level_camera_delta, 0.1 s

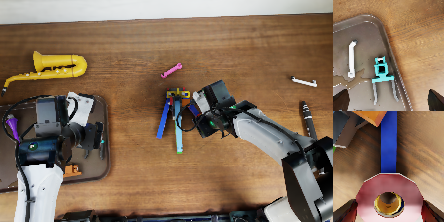R 127 846 290, -17 95 27, 84 0 53, 61. L -214 716 229, 9 87 48, 98 0 -19, 74. Camera 890, 0 93 36, 100 0 0

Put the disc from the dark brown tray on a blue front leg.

R500504500499500500489 L500500500500500500501
